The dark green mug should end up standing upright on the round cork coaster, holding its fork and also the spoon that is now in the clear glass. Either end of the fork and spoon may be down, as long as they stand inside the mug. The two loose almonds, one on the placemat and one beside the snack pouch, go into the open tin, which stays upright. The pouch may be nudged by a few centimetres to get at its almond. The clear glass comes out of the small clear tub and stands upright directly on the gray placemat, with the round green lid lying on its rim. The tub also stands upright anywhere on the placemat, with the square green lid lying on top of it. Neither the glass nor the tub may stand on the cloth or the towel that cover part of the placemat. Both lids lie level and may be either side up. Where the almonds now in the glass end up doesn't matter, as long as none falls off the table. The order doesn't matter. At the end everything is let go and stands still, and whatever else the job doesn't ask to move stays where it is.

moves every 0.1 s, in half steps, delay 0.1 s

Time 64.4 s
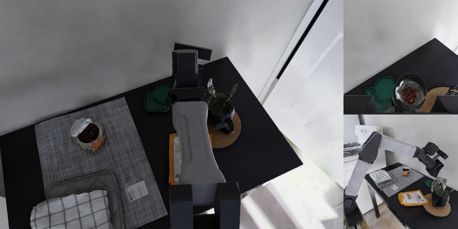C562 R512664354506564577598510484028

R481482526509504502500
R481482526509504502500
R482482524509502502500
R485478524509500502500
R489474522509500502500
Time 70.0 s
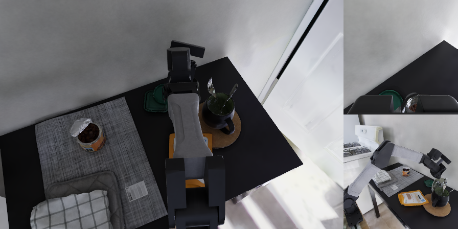C562 R509673367507561579598512482006

R500482497503500500490
R500462497507500501495
R501424496514500502495
R500386494520500501495
R492352491527498502495
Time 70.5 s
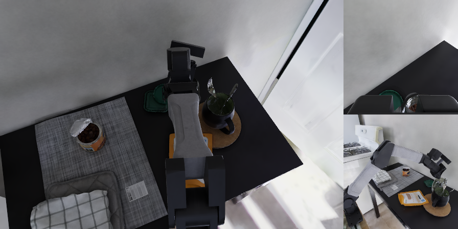C562 R509673367506561579598512482006

R491354492527498502495
R486332491530498502495
R462352483524492502495
R437374475517486501495
R414394469513480500495
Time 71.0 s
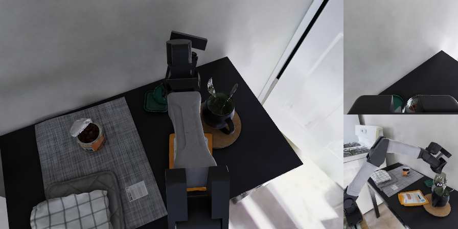C562 R508661366505556583598514484006

R405404464513478500495
R408404457513478500495
R417406446510478501495
R425414440507480501495
R428422439507480501495
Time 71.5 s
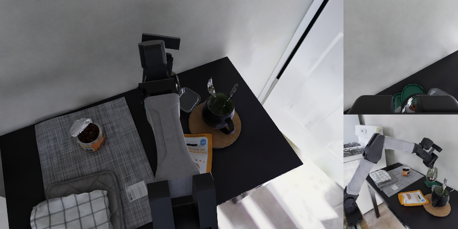C562 R489658358494559581599513498006

R424432441507480501495
R422440444504478501495
R419450450504478501495
R418456457506478502495
R419462466506480502495
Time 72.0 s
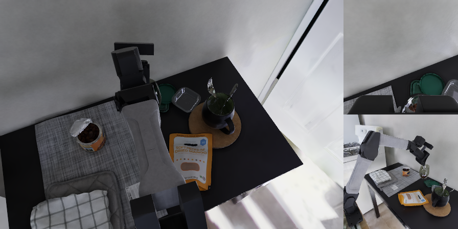C562 R473659350484563576599511511006

R418470473504480501495
R419484484503480503495
R419496494502482501495
R417506506502482501495
R417512508502482501495
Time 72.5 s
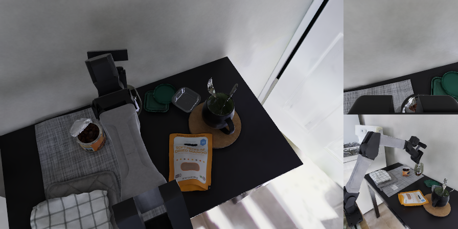C562 R460662346477565573597511521006

R421510509503482503495
R431502507503484503495
R444492508505488504495
R461488509507492504495
R474486509509494505495
